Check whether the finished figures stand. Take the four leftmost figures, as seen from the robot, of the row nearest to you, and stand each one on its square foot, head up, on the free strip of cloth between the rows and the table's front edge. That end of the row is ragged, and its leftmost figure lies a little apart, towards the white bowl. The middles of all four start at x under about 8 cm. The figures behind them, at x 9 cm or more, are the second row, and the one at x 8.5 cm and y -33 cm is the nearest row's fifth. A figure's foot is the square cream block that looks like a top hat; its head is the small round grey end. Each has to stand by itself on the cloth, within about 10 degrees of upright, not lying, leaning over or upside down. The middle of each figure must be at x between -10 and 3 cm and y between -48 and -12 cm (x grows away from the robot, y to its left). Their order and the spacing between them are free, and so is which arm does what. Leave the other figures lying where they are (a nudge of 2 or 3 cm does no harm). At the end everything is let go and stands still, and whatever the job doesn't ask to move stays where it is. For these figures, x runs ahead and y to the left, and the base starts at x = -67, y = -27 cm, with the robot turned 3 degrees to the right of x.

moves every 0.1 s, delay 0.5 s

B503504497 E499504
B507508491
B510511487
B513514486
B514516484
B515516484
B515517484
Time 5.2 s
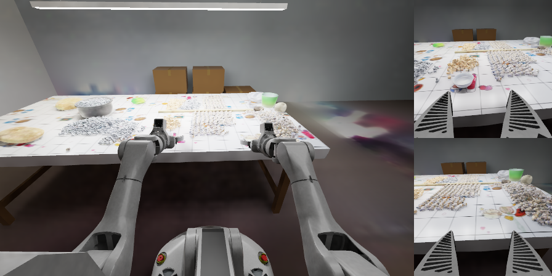C530 R559616437498547588600502501120e550590281 L451608438502542591600501498119e437590282 E500530

B515517484
B515517484
B515517484
B515517484
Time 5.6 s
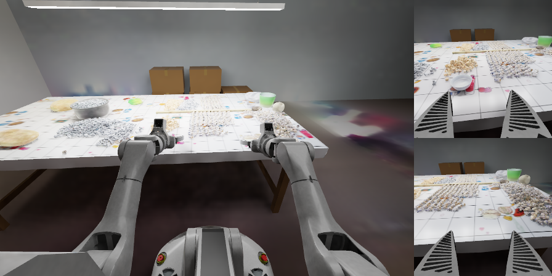C531 R560619438499547588600502500120e550593283 L452611441503542591600501497119e437593284 E500530

B515516484
B515516484
B515516484
B514517484
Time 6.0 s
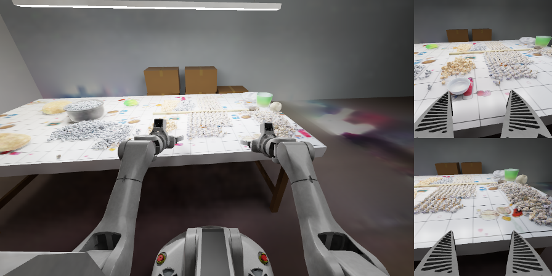C531 R560618438498547588600502501120e551592282 L452611440502542591600501497119e438592283 E500530

B514517484
B514517484
B515517484
B515517484
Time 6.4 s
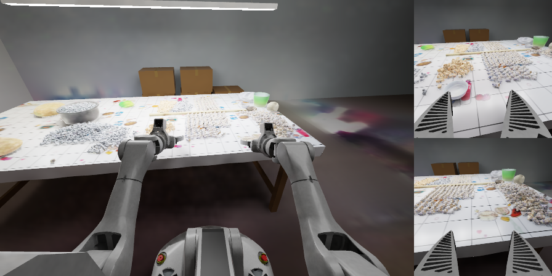C531 R562618437498547588600502501120e553592282 L454610439502542591600501497119e439592282 E500530

B515517484
B515517484
B515517484
B515517484
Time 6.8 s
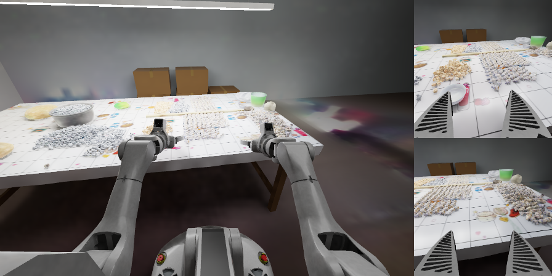C532 R562620438497547588600502503120e556594282 L454612438500542591600501499119e442594281 E500530

B515517484
B515517484
B515517484
B514517484
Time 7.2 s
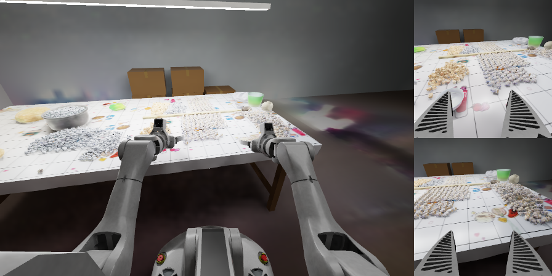C531 R562619437498547588600502501120e553593281 L454612438502542591600501498119e440593281 E500530

B514517483
B514517484
B515516484
B515516484
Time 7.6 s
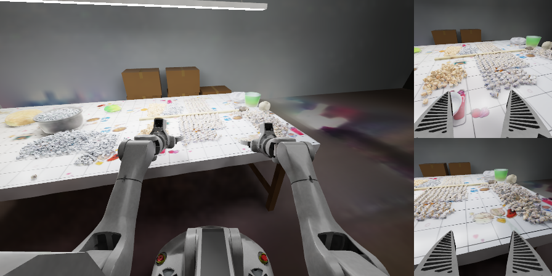C531 R563620437501547588600502498120e550594282 L455613442504542590600501495119e436594286 E500530

B515517484
B515517484
B514517484
B514517484
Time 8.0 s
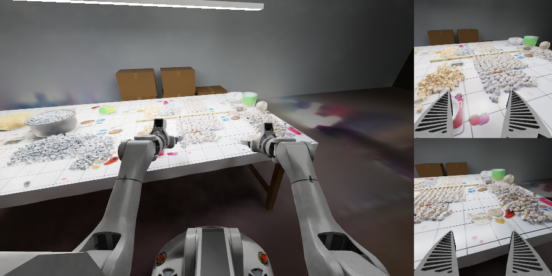C529 R560614441498547588600502501120e551588286 L452607443502542591600501497119e438588287 E500530

B514517484
B514517484
B515517484
B515517483
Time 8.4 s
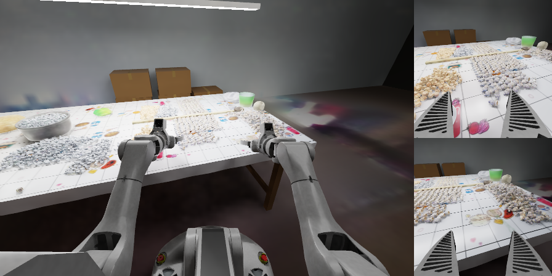C531 R561618438498547588600502501120e551592283 L453610440502542591600501497119e438592284 E500530

B515517483
B515517484
B514517484
B514517484
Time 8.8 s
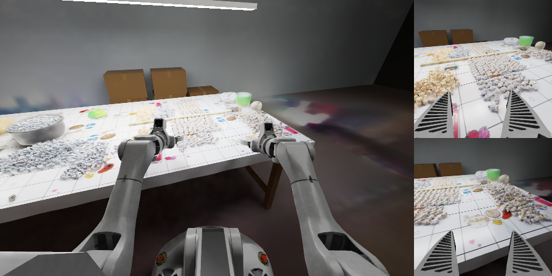C530 R562618440498547588600502501120e554592284 L454610441502542591600501498119e441592284 E500530

B514517484
B514517484
B514517484
B514517484
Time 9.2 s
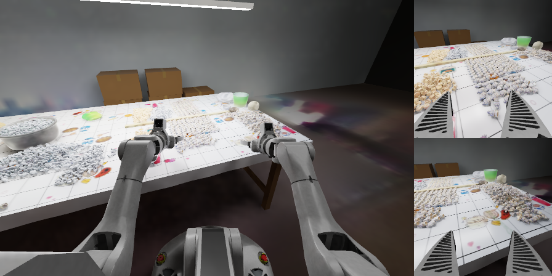C530 R561617441498547588600502501120e552591285 L453609442502542591600501498119e439591285 E500530

B514517484
B515517484
B515517484
B515517484
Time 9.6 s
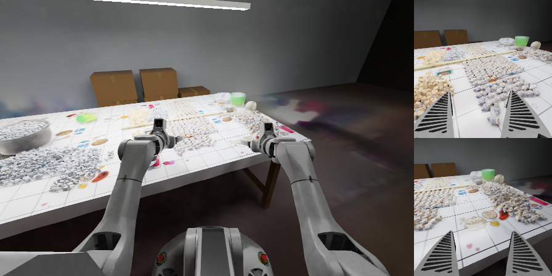C530 R560616440498547588600502501120e551591285 L452609442502542591600501498119e437591285 E500530

B514517484
B514517484
B514517484
B514517484
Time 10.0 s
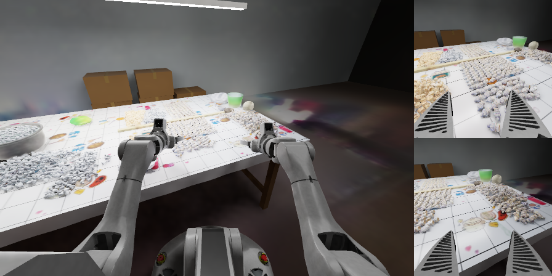C531 R560619440498547588600502501120e551593284 L452612442502542591600501497119e438593285 E500530

B514517484
B514517483
B514517484
B514517484
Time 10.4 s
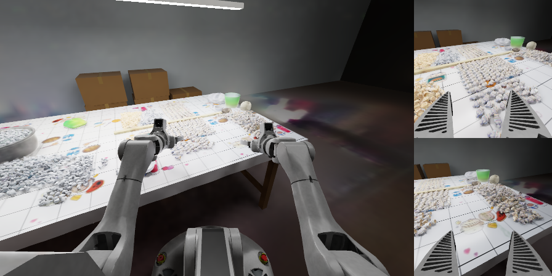C531 R561623437499547588600502501120e551597281 L453616439502542591600501497119e438597282 E500530

B514517484
B514517484
B514517483
B514517483
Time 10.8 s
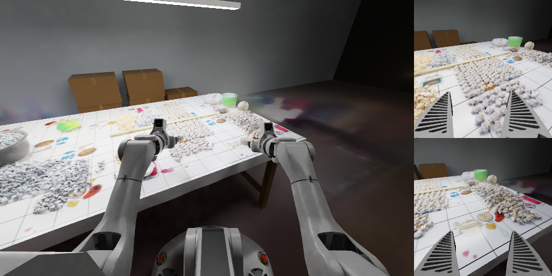C531 R563617439499547588600502501120e554591284 L455609441502542591600501497119e440591285 E500530

B514517484
B514517484
B514517484
B514517484
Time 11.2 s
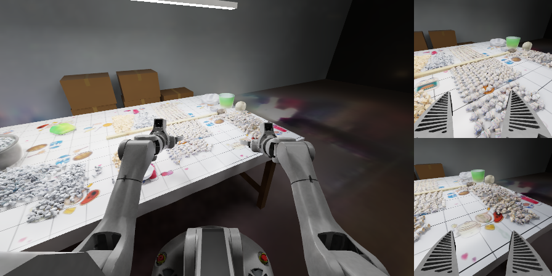C531 R559617439498547588600502501120e551591284 L451609441502542591600501498119e437591284 E500530

B514517484
B514517484
B514517484
B514517484
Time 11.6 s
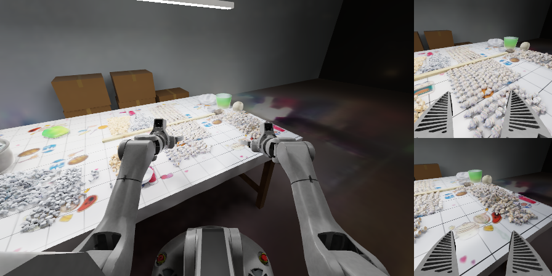C530 R563616441498547588600502502120e555590285 L455608441501542591600501498119e442590285 E500530

B514517484
B514517484
B514517484
B514517484
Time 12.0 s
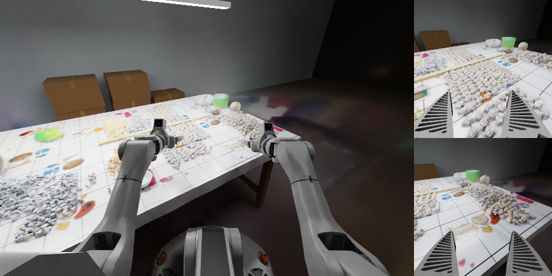C531 R560622438498547588600502501120e551596283 L452615440502542591600501497119e438596283 E500530

B514517483
B514517483
B514517484
B514517484
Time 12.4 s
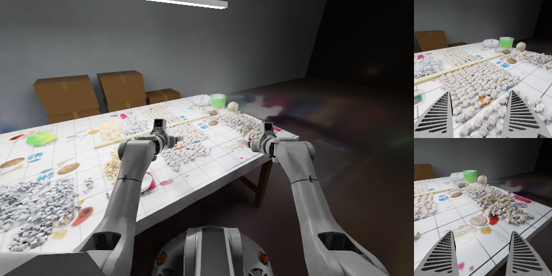C531 R561620439498547588600502502120e553594283 L453613440501542591600501498119e439594283 E500530

B514517484
B514517484
B514517484
B514517484
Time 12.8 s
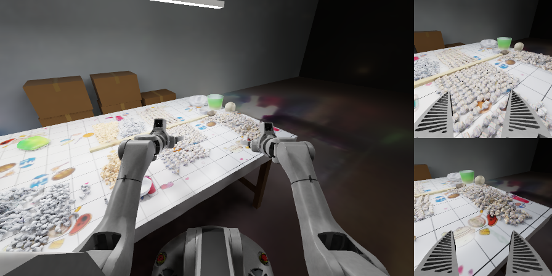C530 R559616440496547588600502504120e555590285 L451608439499542591600501500119e442590282 E500530

B514517484
B514517484
B513517484
B513517484
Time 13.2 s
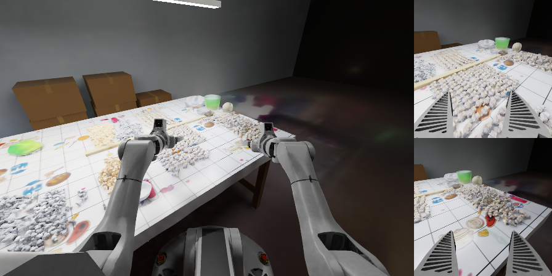C530 R563618439498547588600502501120e554592284 L455610441502542591600501498119e440592285 E500530

B510513488
B507510493
B504506497
hold
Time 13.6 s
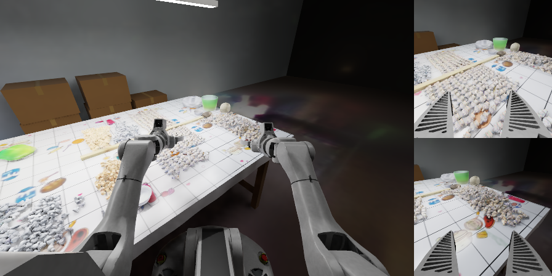C530 R561617440499547588600502501120e552591285 L453609442502542591600501497119e438591285 E500530

hold
hold
hold
L501501497499502506460
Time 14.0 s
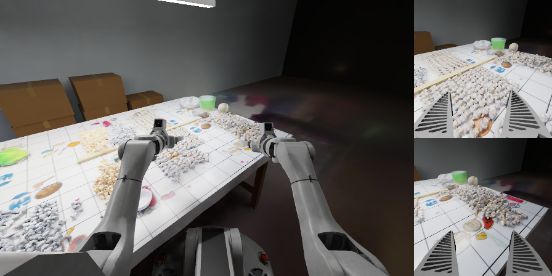C531 R561617437499547588600502500120e551591282 L453610440503542591600501497119e437591283 E500530

L502501494498504511460
L502502486496510525460
L502503479495515537460
L498503471493519547466
L496503466491522552490
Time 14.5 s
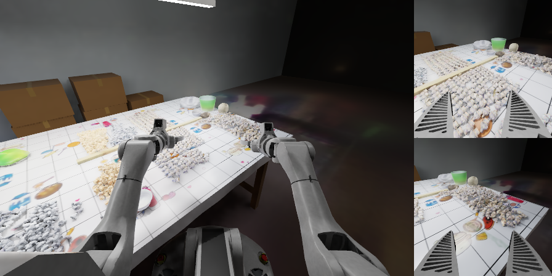C531 R561617437499547588600502500120e551591281 L453610439503543590600502496110e436591283 E500530

L492500464490524553500
L487495466491525552500
L486490469491527551500
L493489469490530550500e488411544
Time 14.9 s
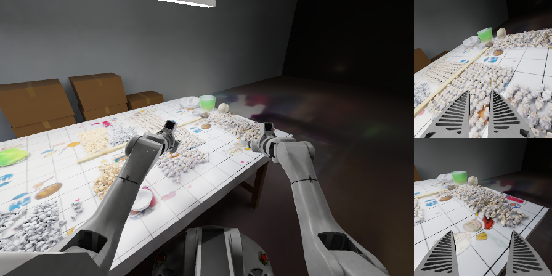C531 R561617437499547588600502500120e551591281 L459612432501549587589539477037e426585287 E500530

L496491469488534550500e498409541
L498491468486538552500e507411536
L498496470485542554500e512417528
L499498475485543552500e518427523
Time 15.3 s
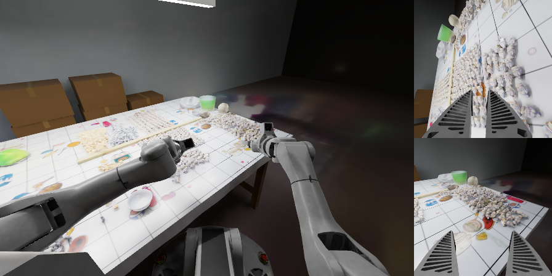C531 R561617437499547588600502500120e551591281 L464619414495560580529577443032e409562300 E500530

L504497492487538541500
L508502500488533532500
L502507501491523522500
L501505503494515513500e519474507
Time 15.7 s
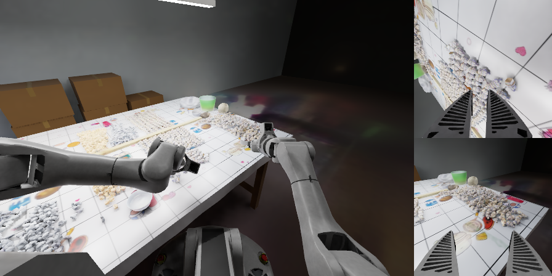C531 R561617437499547588600502500120e551591281 L465626397489570570455559434032e409537313 E500530

L500502503497506506500e514481505
L503493507
L502497503
L500499502
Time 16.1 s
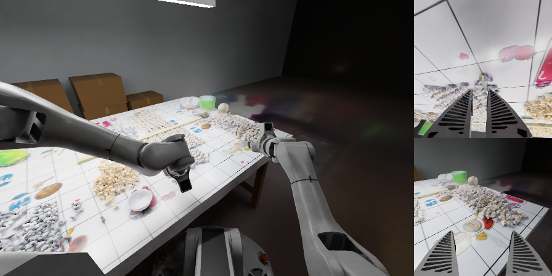C531 R561617437499547588600502500120e551591282 L466629391483575563407509464032e415517319 E500530

L500499502
hold
hold
hold
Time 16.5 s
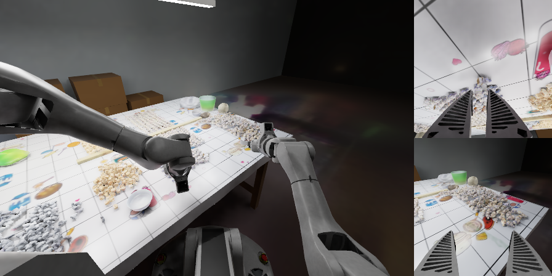C531 R561617437499547588600502500120e551591282 L466630391482577562404500472032e419512321 E500530

hold
L501500502500501500500
L503500505
L504500507
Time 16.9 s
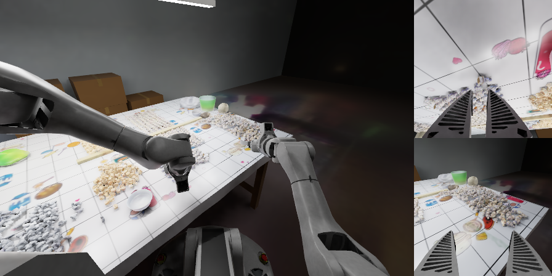C531 R561617437499547588600502500120e551591282 L466630392482576562404500472032e420511321 E500530

L505500507500501499500e512489503
L504501503e510489503
L503495505
L501497502
hold
L499505504
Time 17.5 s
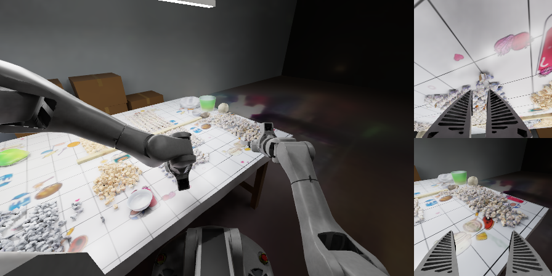C531 R561617437499547588600502500120e551591282 L466631393482577562404500472032e421511321 E500530

L498510506
L498510503
L499506499e506499502
L500503498e505498501
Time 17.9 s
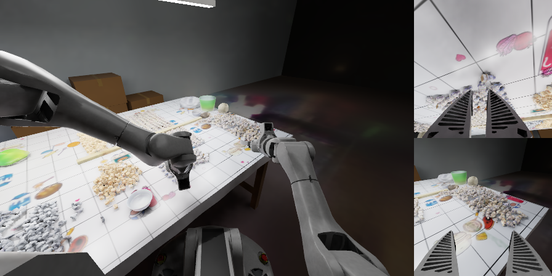C531 R561617437499547588600502500120e551591282 L467630394483577562404500473032e423509322 E500530

L501498502
L501499501
hold
hold
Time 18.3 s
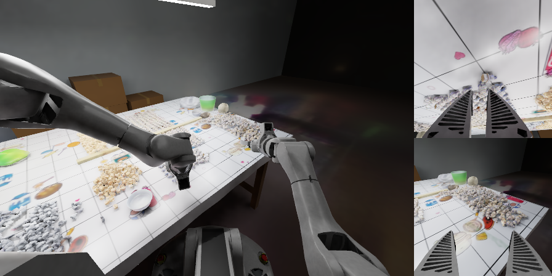C531 R561617437499547588600502500120e551591282 L467632396483577562404501473032e424510322 E500530

L499507506
L497515511
L497513506500500501495
L499507499499501501495
L500503498499501500494
L499503499500500500494
